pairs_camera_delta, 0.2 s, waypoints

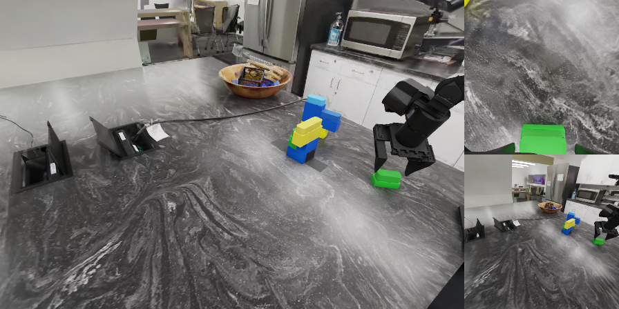R 428 43 655, 6 50 86, 98 11 -14, 74. Camera 460, 2 -81 -58

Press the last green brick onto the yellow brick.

position x=-2 y=+7 z=+7 rotation rx=-0.3 ry=+0.2 rz=+0.1
